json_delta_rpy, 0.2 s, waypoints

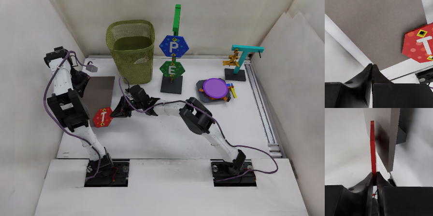R 261 297 92, 0 94 -33, -4 -33 -94, 6. L 340 448 165, 13 -11 -99, -51 -86 3, 0. Camera -190 44 943, 50 -1 -87, -1 -100 0

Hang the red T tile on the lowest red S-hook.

{"right": {"position": {"x": -0.1, "y": -9.7, "z": 37.0}, "rotation": {"roll": 4.6, "pitch": -6.4, "yaw": -0.3}, "grip": 0.00}, "left": {"position": {"x": -0.1, "y": 0.1, "z": 0.8}, "rotation": {"roll": -0.2, "pitch": 0.0, "yaw": 0.6}}}
